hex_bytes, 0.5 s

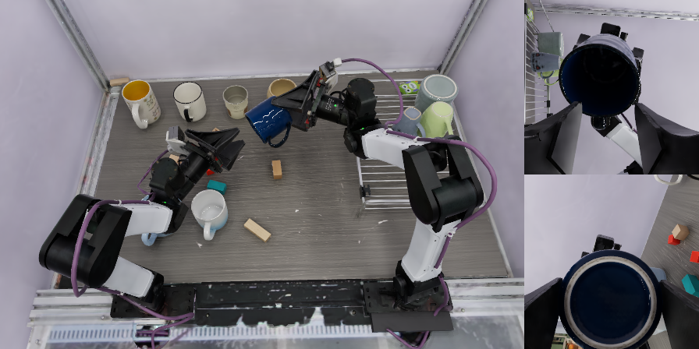R 11 690 578, -92 -1 40, 11 96 27, 84. L -95 705 505, 59 -12 80, -17 -99 -2, 50. Camera 942, -4 87 50, 100 5 0

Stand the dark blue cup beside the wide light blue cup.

8027FA8058008008008397FA7FE80680481B7FB717
